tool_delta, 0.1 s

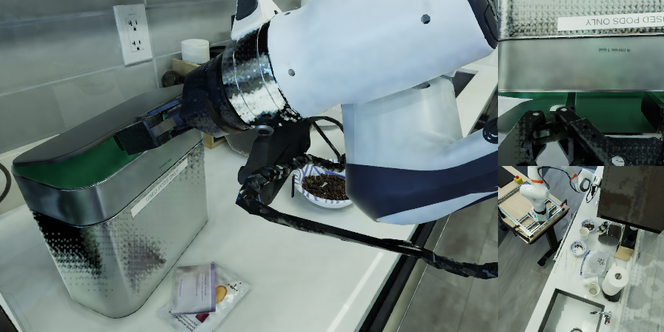R -129 179 359, -78 47 41, -47 -1 -88, 68. Camera 401, 0 54 84, 100 -1 0

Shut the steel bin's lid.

R497501502500500500501
